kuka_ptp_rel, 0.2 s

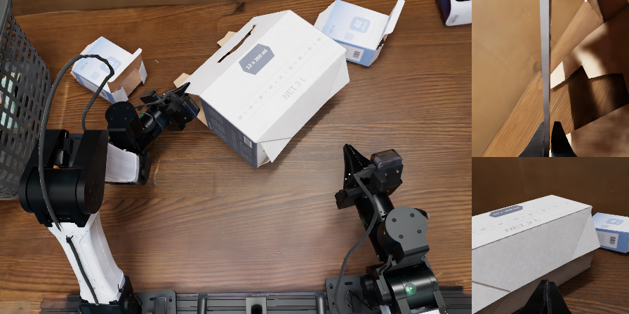R joints 9 5 2 -5 -3 7, 243 -204 180, 97 21 -10, 19 -97 -14, 0. L joints -6 124 43 69 32 52, 465 105 83, 76 -63 -15, -53 -47 -70, 2. Camera 9 -30 870, 33 4 -94, -7 -99 -7

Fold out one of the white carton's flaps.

R: PTP_REL {A1 -0.09, A2 0.56, A3 0.09, A4 0.43, A5 -0.09, A6 -0.01}
L: PTP_REL {A1 0.04, A2 -2.63, A3 -2.21, A4 1.06, A5 -3.05, A6 6.34}
L: GRIP(0.0)
